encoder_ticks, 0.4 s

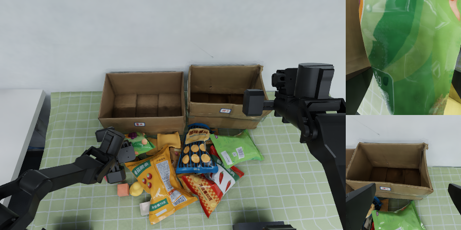R joints 0 71 74 -44 0 1, 353 -303 353, 75 -1 -66, -2 -100 0, 86. L joints -30 99 38 3 -17 54, 332 170 55, 58 1 -82, -80 -18 -57, 86. Camera 3 -29 878, 50 -2 -87, -4 -100 0
2044,2850,2887,1544,2053,2057,86,1707,3179,2479,2081,1850,2665,86

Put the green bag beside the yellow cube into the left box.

2044,2850,2887,1544,2053,2057,86,1710,3189,2481,2090,1852,2668,80
